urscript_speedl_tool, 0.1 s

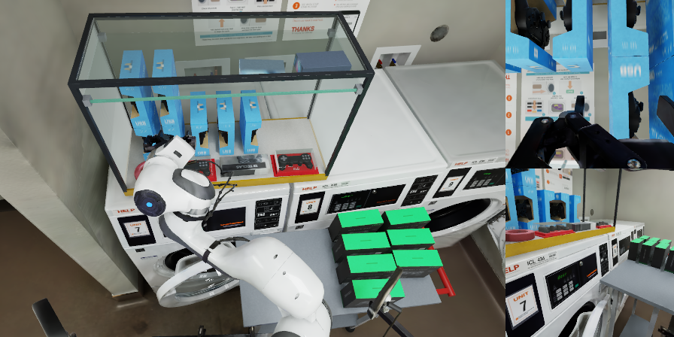R -189 733 644, -3 38 92, -100 -1 -3, 74. Camera 1028, 5 81 58, 100 -7 0

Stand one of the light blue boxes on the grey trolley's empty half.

speedl(in_tool([-0.027, 0.026, 0.055, -0.04, -0.02, 0.00]), a=5)
rq_move(41)
